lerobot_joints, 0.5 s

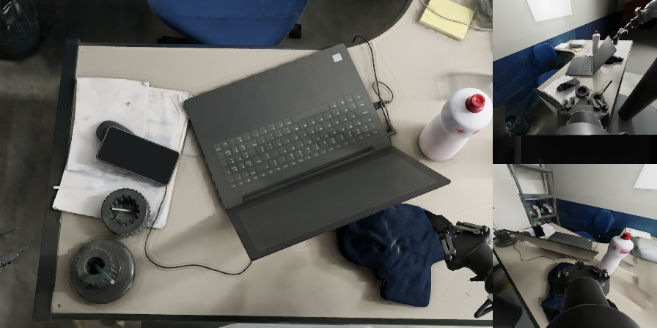R joints 81 -72 -107 120 1 -18 -68, 336 -323 186, 67 46 -58, 62 -78 10, 0. L joints 104 -51 -80 -107 -13 3 80, 271 392 218, 47 -62 -63, -84 -53 -10, 37. Camera 105 -4 1311, 27 1 -96, 2 -100 0
{"right_j1.pos": 81.2, "right_j2.pos": -72.2, "right_j3.pos": -107.1, "right_j4.pos": 119.8, "right_j5.pos": 1.5, "right_j6.pos": -18.0, "right_j7.pos": -67.6, "right_grip.pos": 0, "left_j1.pos": 103.8, "left_j2.pos": -50.6, "left_j3.pos": -79.6, "left_j4.pos": -107.3, "left_j5.pos": -12.9, "left_j6.pos": 3.2, "left_j7.pos": 80.1, "left_grip.pos": 41}

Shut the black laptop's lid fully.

{"right_j1.pos": 94.1, "right_j2.pos": -64.8, "right_j3.pos": -121.2, "right_j4.pos": 121.1, "right_j5.pos": -3.0, "right_j6.pos": -27.4, "right_j7.pos": -61.9, "right_grip.pos": 0, "left_j1.pos": 106.1, "left_j2.pos": -30.9, "left_j3.pos": -66.3, "left_j4.pos": -105.1, "left_j5.pos": -16.4, "left_j6.pos": -14.6, "left_j7.pos": 80.4, "left_grip.pos": 40}
